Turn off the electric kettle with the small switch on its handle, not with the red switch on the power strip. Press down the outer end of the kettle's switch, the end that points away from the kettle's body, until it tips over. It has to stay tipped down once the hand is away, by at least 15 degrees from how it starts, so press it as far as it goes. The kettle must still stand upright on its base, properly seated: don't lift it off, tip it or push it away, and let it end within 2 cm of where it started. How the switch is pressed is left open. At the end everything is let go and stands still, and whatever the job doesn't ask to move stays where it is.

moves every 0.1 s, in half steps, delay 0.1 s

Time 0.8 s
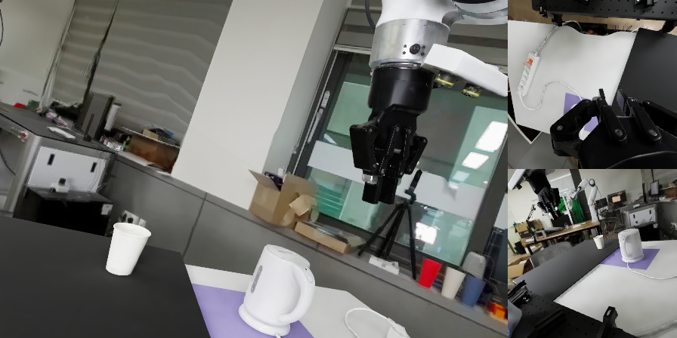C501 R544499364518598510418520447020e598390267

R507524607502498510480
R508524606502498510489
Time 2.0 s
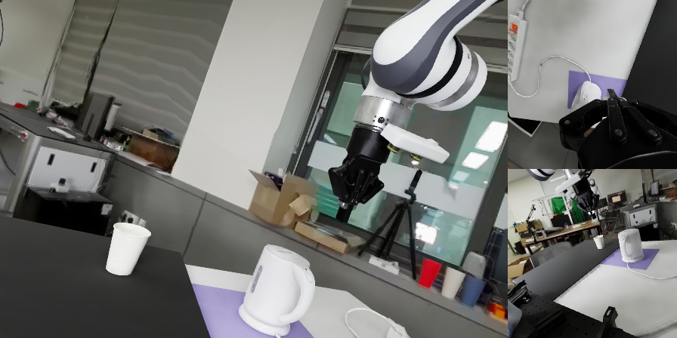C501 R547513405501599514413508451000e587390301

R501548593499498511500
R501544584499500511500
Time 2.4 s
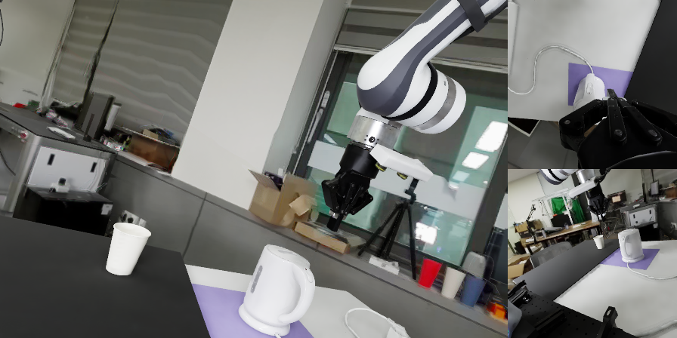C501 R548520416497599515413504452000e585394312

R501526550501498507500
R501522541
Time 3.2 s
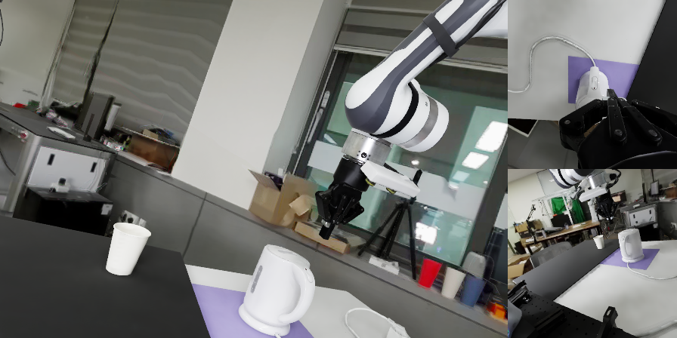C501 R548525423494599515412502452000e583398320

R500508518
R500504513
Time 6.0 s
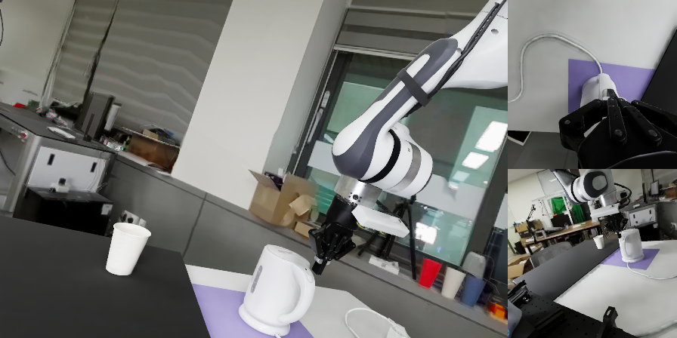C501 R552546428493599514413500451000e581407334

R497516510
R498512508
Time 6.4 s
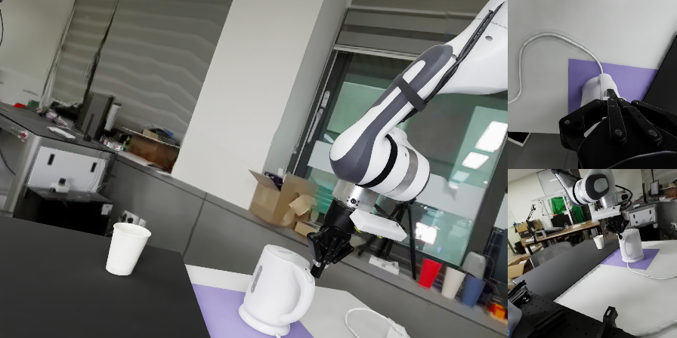C501 R552548429493599514413500451000e581408336

R498502504
R498502504
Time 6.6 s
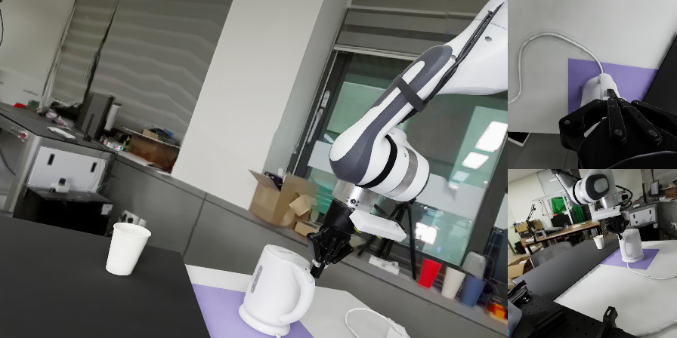C501 R552548429492599514413500451000e581408336

hold
hold
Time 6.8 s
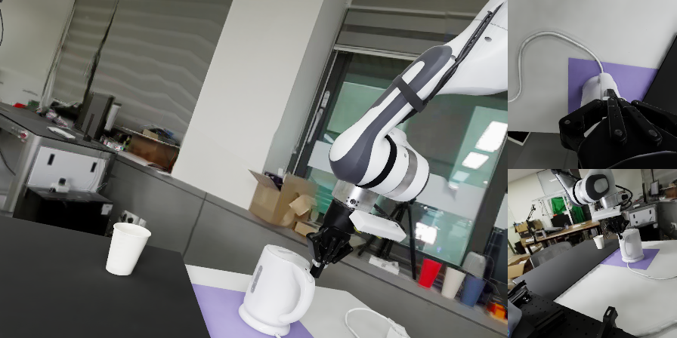C501 R552548429492599515413501451000e581409336

R499510502
R500516500
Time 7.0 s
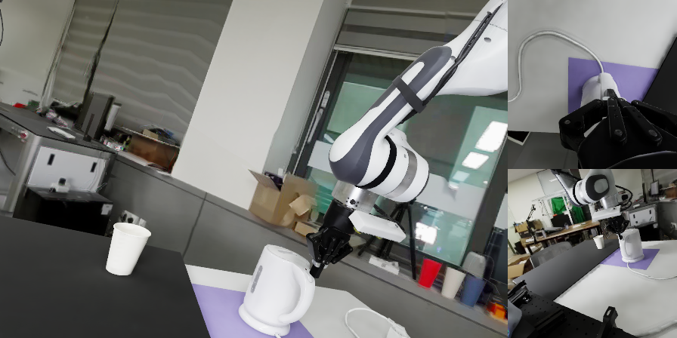C501 R552548429492599515413501451000e581409336

R500520500
R501520498
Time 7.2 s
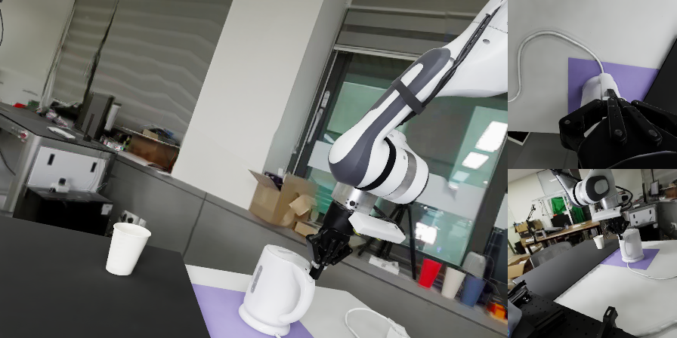C501 R552550429492599515413501451000e581409337

R502520496
R503522495
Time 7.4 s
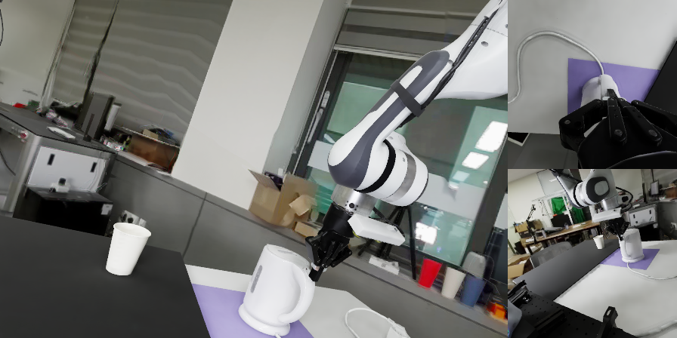C501 R552550429492599515413501451000e581410337

R504524493
R505522491
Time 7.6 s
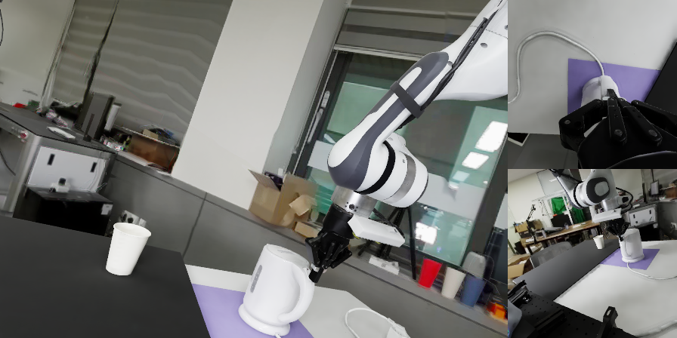C501 R552550429492599515413501451000e581410337

R503522490
R503522490
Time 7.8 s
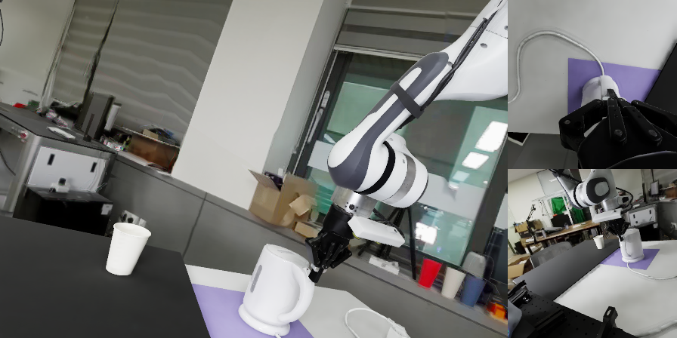C501 R552550429492599515413501451000e581410337

R503522490
R503522490
R503522490
R503522490
R503522490
R503522490
R503522490
R503522490
R503522490
R503522490
R508498481
R511476474
R512428473499500502540
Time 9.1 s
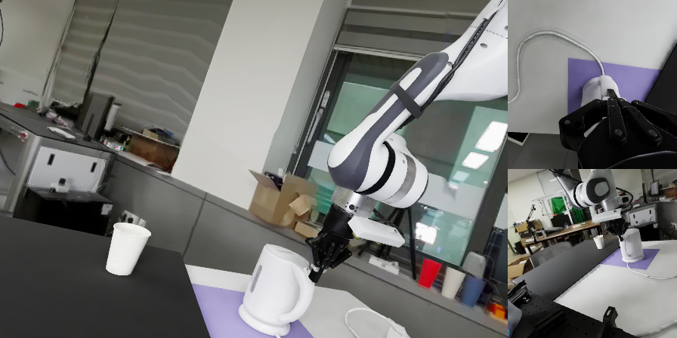C501 R552550429492599515413501451000e581410337

R513382471499500502540
R513342466497500501540
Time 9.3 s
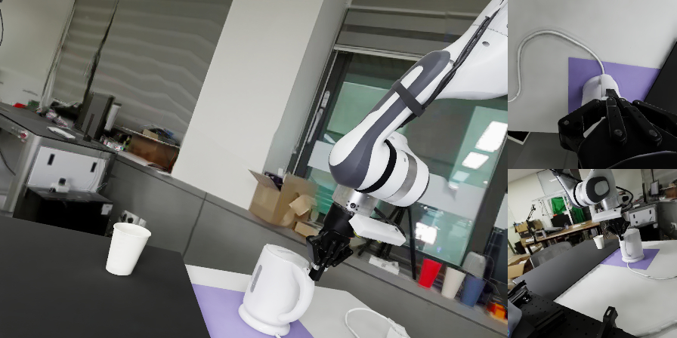C501 R552546430491598516413500451012e582407335

R514322460496500498540
R514366456496500498540
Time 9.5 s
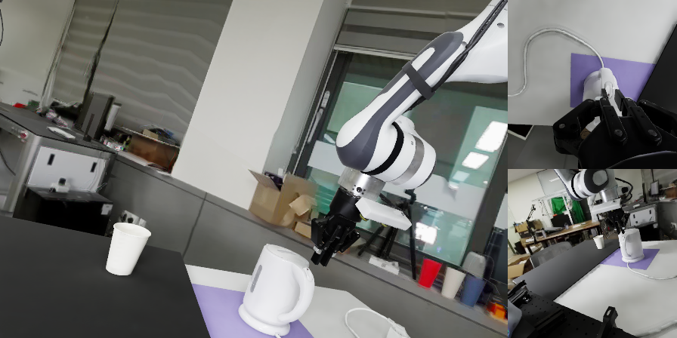C501 R552534431491598516413500451029e584403329

R513420455496500498540
R514470456496502498540
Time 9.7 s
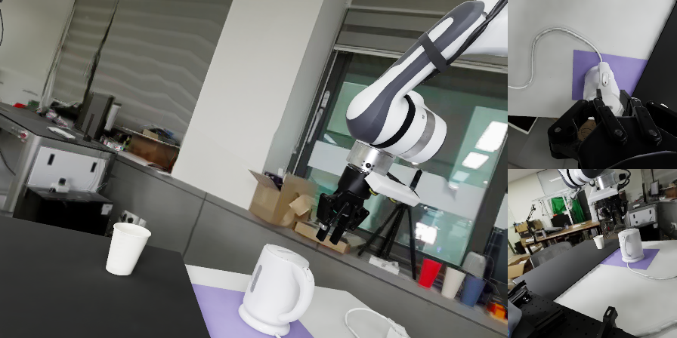C501 R552526430491598517413500451042e585400324

R513498462495502497540
R512504468495502497533
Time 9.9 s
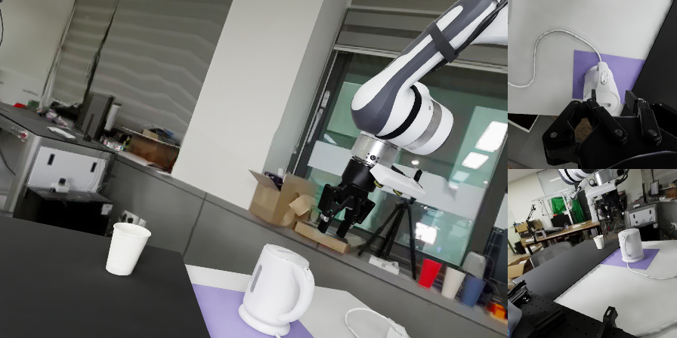C501 R553524429491598517413500451060e585398322

R509500473496502498524
R508494480498502499515
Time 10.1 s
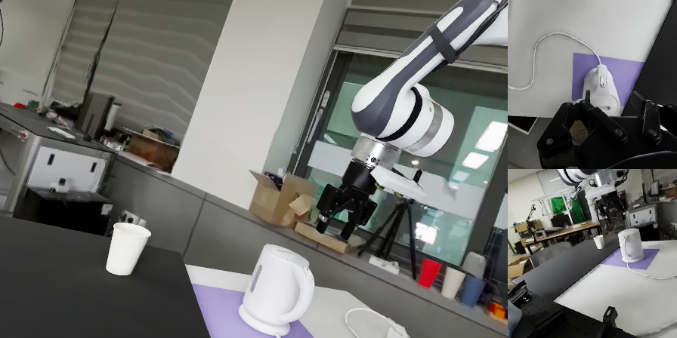C501 R553525427491598516413500451081e585398322

R506490485498502499506
R505488491
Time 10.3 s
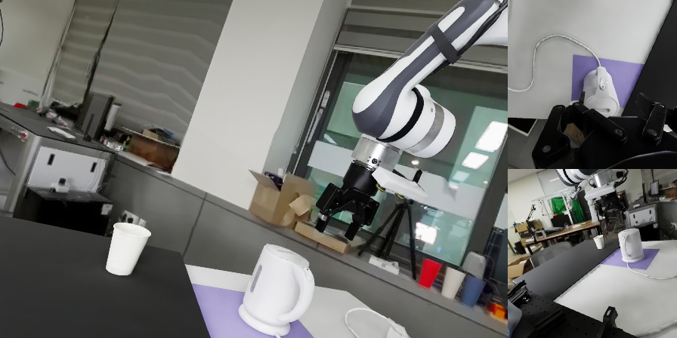C501 R554525426491598515413500451088e585398321

R503492495
R501496498
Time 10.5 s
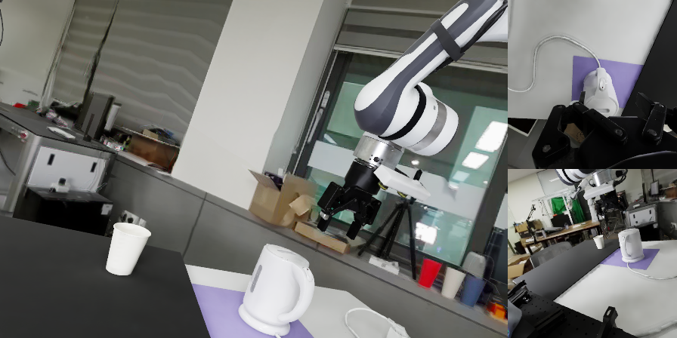C501 R554524425491598515413500451088e586397320

hold
R499504502
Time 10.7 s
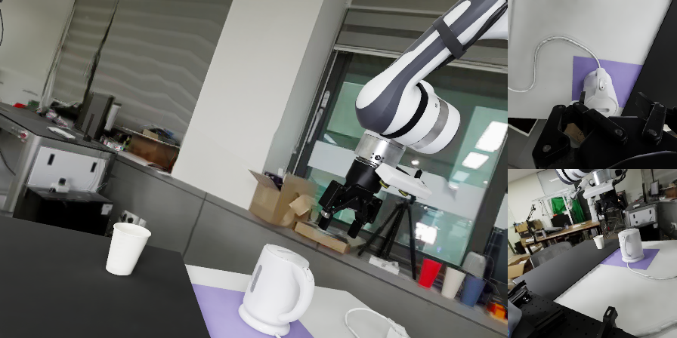C501 R554523425491599515413500451088e586397319

R499504502
R500504504
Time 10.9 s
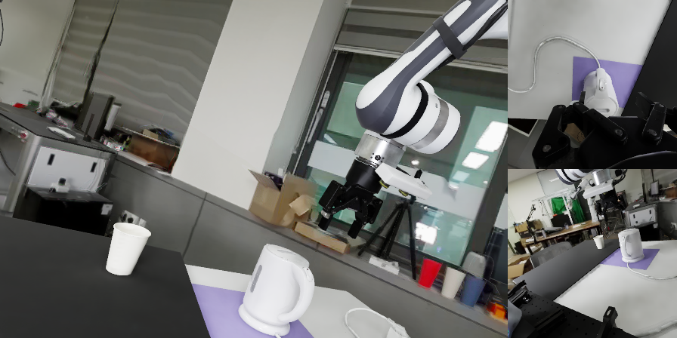C501 R554523425491599515413500451088e586397319

R500502504
R500502504
R500502504
R500502504
R500502504
R500502504
R500502504
R500502504
R498502504
R498502504
R498502504
R498502504
R498500504
R498500504
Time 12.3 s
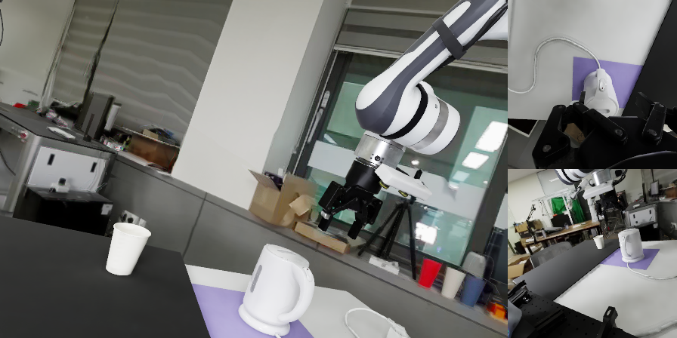C501 R554524425492599515413500451088e586397320

hold
hold
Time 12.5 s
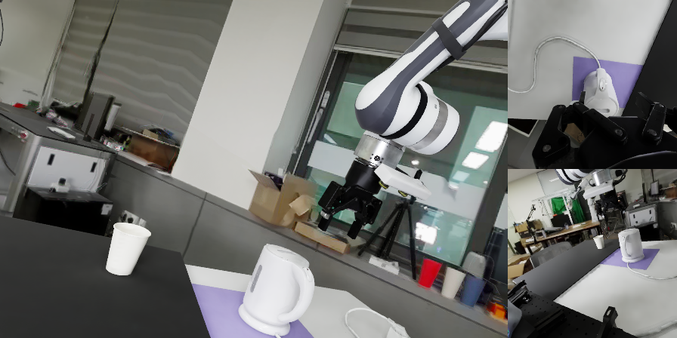C501 R554524425492599515413500451088e586397320

done
